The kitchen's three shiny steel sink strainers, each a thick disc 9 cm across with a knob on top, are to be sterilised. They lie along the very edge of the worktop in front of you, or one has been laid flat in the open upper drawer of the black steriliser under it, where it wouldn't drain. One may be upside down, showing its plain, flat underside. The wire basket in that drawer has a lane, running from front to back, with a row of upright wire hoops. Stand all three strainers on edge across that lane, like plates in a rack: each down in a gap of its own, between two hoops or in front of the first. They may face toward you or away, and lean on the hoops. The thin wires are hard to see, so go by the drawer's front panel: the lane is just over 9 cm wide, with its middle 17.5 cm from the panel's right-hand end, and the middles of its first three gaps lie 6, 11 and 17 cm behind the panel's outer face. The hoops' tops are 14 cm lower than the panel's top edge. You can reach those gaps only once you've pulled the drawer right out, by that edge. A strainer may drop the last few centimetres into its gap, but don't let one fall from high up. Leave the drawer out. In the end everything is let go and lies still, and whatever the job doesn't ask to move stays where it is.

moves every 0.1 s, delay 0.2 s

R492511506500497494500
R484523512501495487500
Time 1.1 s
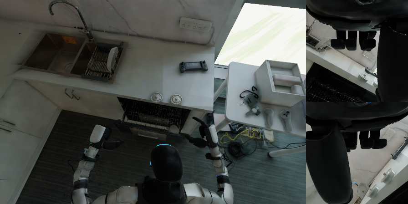C564 R549713313417518553474571435104e581717228 L451712308583538541514557419105e424690222

R483527511500494486500
R481535510498493484500
R480537511498492483500
R484530509498494486500
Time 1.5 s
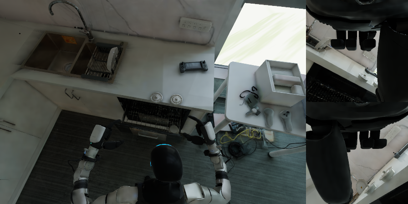C564 R545717317417526550485576437104e580719233 L451712308583538541514557419105e424690222

R485533508498494484500
R483535509499493482500
R482538512500491479500
R482543509498490478500
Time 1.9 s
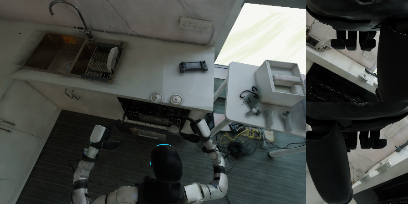C564 R540726320420540545504578437104e578721241 L451712308583538541514557419105e424690222

R484543507498490478500
R485543506498490478500
R487540505498490478500
R489539505498491478500
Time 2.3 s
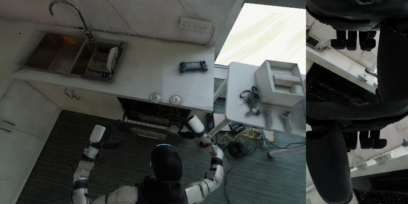C564 R534738324428558538530575441104e575722251 L451712308583538541514557419105e424690222

R491537504499491478500
R491536504500491478500
R492534503500490478500
R493533503500490478500
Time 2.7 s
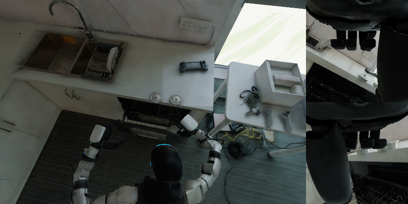C564 R531749326441575531554565447104e572719259 L451712308583538541514557419105e424690222

R496532504500491478500
R497532504501492478500
R498530505501492478500
R497527505502491478500
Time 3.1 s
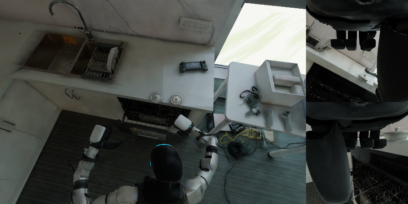C564 R529760327458587526575549456104e569717265 L451712308583538541514557419105e424690222

R497524506503490478500
R498525505503490478500
R499525505503491478500
R499524506503491478500
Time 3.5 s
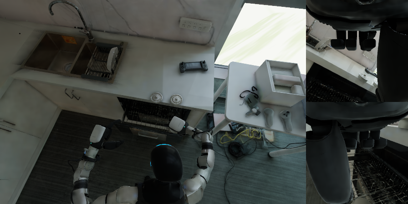C564 R528771327478595524589529466104e565717268 L451712308583538541514557419105e424690222

R499523507503491478500
R499521507503491480500
R501514506503494486500
R502511506502497492500
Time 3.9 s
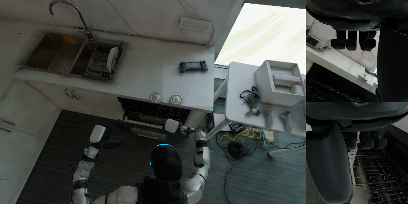C564 R528780327499597525597507477104e561717271 L451712308583538541514557419105e424690222

R502509506502499496500
R499509505
R500506506
R499506505
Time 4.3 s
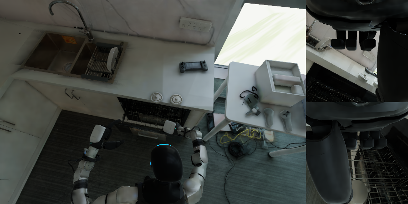C564 R528786327506596526598499480104e558718272 L451712308583538541514557419105e424690222

R499506504
R499507503
R499507502
R499505501
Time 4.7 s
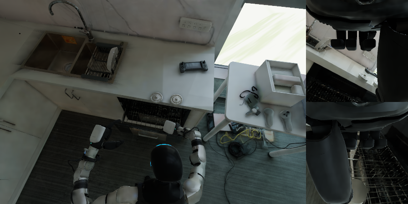C564 R528788328506596528598500479104e556718273 L451712308583538541514557419105e424690222

R500503500
R500501499
hold
hold
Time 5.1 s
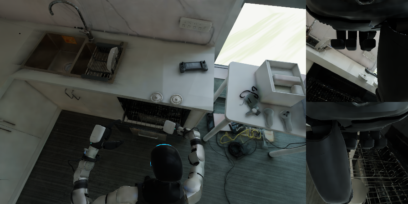C564 R528789329506596528598500479104e555718274 L451712308583538541514557419105e424690222

hold
hold
hold
hold
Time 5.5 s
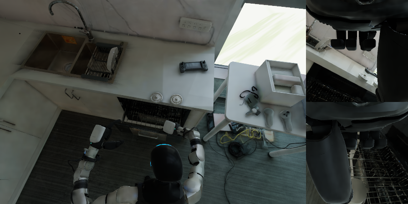C564 R528789329506596528598499480104e555718274 L451712308583538541514557419105e424690222

hold
hold
R496501488494500502500
R493503477488500503500
R491503467486500504500
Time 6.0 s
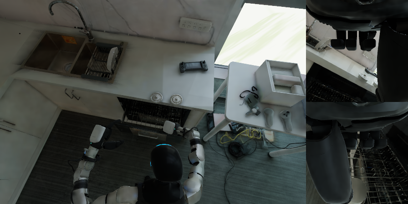C564 R529790329507596528598498480104e555718274 L451712308583537541514557419105e424690222

R489504459485500505500
R487502458488499505500
R487502457488499504500
R486500460490499504500
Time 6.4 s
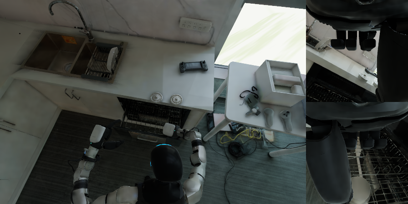C564 R527790320505599515598498479104e558719271 L451712308583537541514557419105e424690222

R487498465492500504500
R489496477496500503500
R491495484498501503500
R492495487498501503500
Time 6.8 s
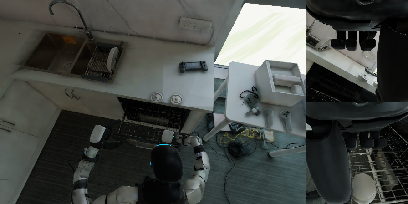C564 R525792305504600503598497481104e563724264 L451712308583537541514557419105e424690222

R492495490499502504500
R493496490499502503500
R493496492499501503500
R494496494499501503500e506499494
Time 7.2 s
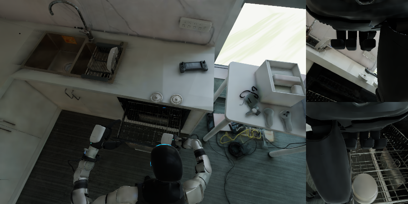C564 R523791299503600499598496481104e565726260 L451712308583537541514557419105e424690222

R494497494500501503500
R494497493500502503500
R493498492
R493498493
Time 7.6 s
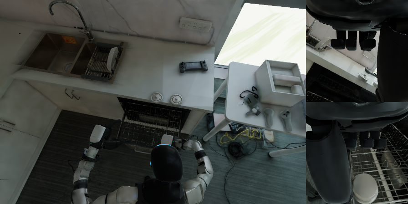C564 R523791297503600499598497481104e566726258 L451712308583537541514557419105e424690222

R494498497
R494498497
R494498497
R494498497
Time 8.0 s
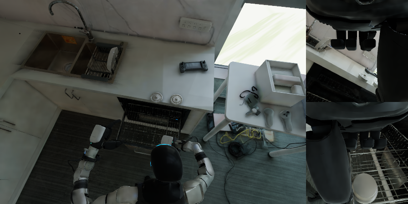C564 R523791296503600499598496480104e567726257 L451712308583537541514557419105e424690222

R494498497
R494498497
R495498497
R495499497
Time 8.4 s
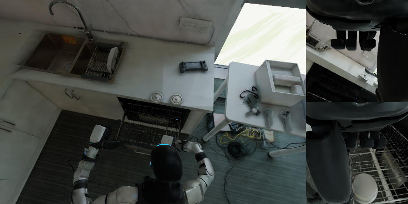C564 R523791296503600499598497479104e567726257 L451712308583537541514557419105e424690222

R495499497
R495499497
R496499497
R496499497
R496500497
R496500497
R497500497
R497500497
R497500497
R497500497
R497500497
R501501505498506502500
R505501513496513504500
R510504519494520504500
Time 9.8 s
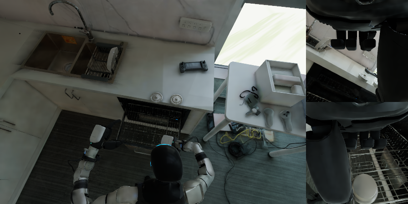C564 R523790296502600499598498478104e567726256 L451712308583537541514557419105e424690222

R514506522494523503500
R519509523494525502500
R523512522494525500500
R526514519494524499500
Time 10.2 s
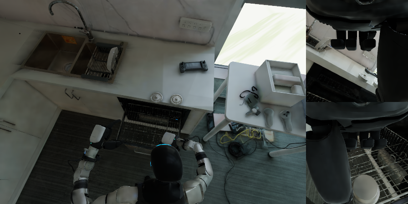C564 R522791300493599492592503461104e566727257 L451712308583537541514557419105e424690222

R525513516495522499500
R523511514496519498500
R521511511497515497500
R520511508497513497500
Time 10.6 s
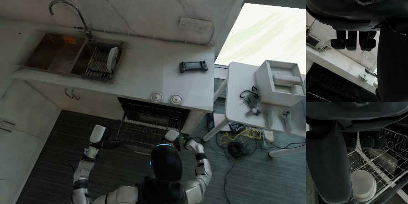C564 R525794304486598487580503440104e565729256 L451712308583537541514557419105e424690222

R520510507497512497500
R519510507497511497500
R519511506497511497500
R517509505498509496500
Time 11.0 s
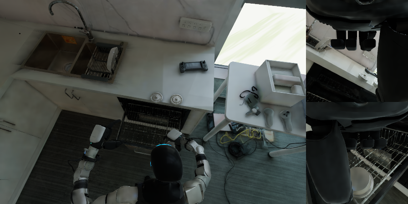C564 R527797305483597485572502431104e564730255 L451712308583537541514557419105e424690222

R515506505499506496500
R514504504499503495500
R513504503499502495500
R512503504499502495500
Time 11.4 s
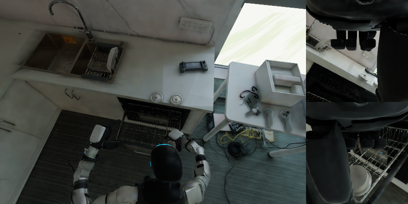C564 R529798306481597485567501426104e564730255 L451712308583537541514557419105e424690222

R512503504499502495500
R511503504500501496500
R508501504
R505501502
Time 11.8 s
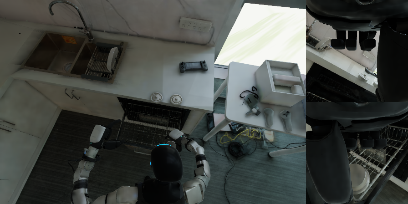C564 R530799306483597483566499425104e564730255 L451712308583537541514557419105e424690222

R502499502
R501499502
hold
hold
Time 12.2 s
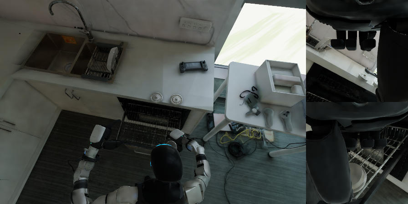C564 R532799306484597484566498425104e564730256 L451712308583537541514557419105e424690222

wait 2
R500508500500502500500
R499516500500503500500
R499521499499504500500
R499521498499503500500
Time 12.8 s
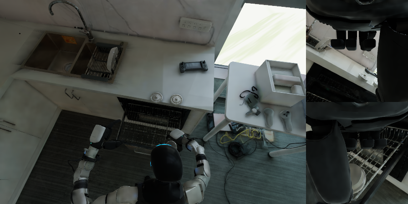C564 R532800307484598485565499424104e563730256 L451712308583537541514557419105e424690222

R499518496
R499513495
R498510494498500500500
R497510495
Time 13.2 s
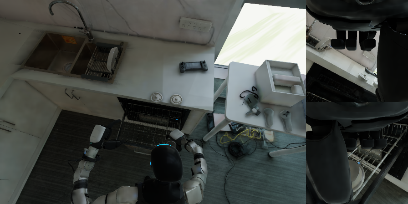C564 R532806308484598486562499422104e560730259 L451712308583537541514557419105e424690222

R496510495499501501500
R497512493
R497511495
R498511492
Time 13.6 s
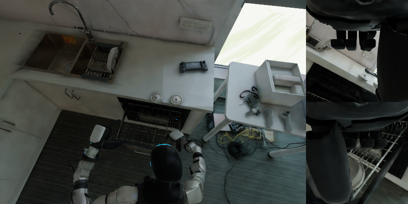C564 R531808308483598486561500421104e558730261 L451712308583537541514557419105e424690222

R500508491497499499460
R500506493498499499460
R499504494498499499462
R498503496499499500473
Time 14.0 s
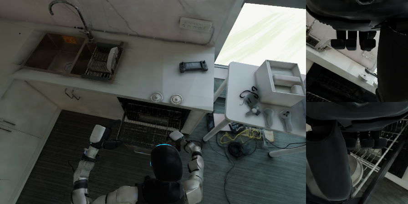C564 R531810307483597486560499420080e555729264 L451712308583537541514557419105e424690222

R497502497499499500473
R498503496499499500473
R497502496
R498502496
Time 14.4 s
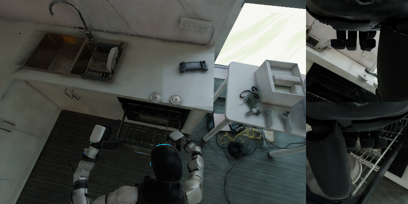C564 R531811307483597486560499420076e555729264 L451712308583537541514557419105e424690222

R498502497
R498502497
R498502497
R498502497
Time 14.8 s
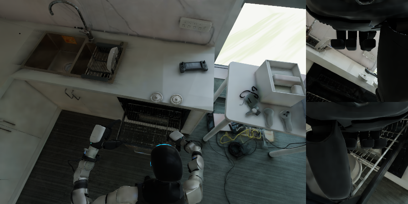C564 R531811307483598486561499421076e555729264 L451712308583537541514557419105e424690222

R498502497
R498502497
R498502497
R498502497
R498502497
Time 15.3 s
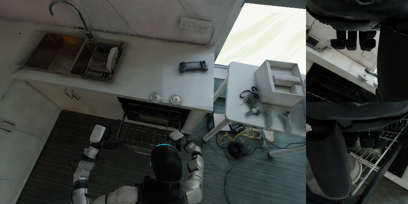C564 R531811307483598486561499421076e556729263 L451712308583537541514557419105e424690222

R498502497
R498502497
R498502497
R498502497
R498489498500499499490
R497475499501498499490
R489467508508493496490
R484469514512489493478
R478474519517485492483
R477477522519484491483
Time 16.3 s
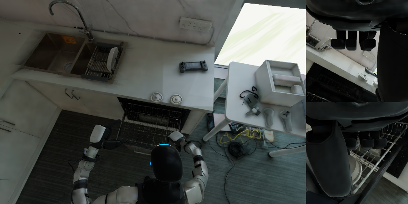C564 R531806306489599487564497423066e561732255 L451712308583537541514557419105e424690222

R481484523519485489483
R480487522518486489490
R479490523518486489490
R479491524519486489490
